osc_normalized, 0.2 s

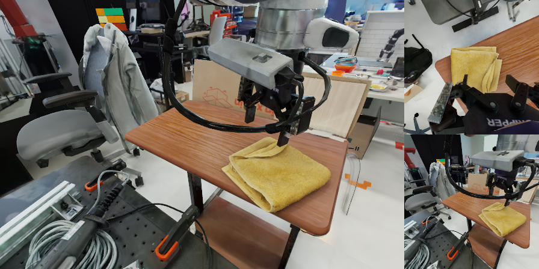R 522 -174 115, 2 9 -100, 35 93 9, 88. Camera 189 -308 336, 62 57 -54, 65 -76 -6

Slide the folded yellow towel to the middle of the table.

[0.021, -0.045, -0.037, 0.000, 0.000, 0.000, -1.00]
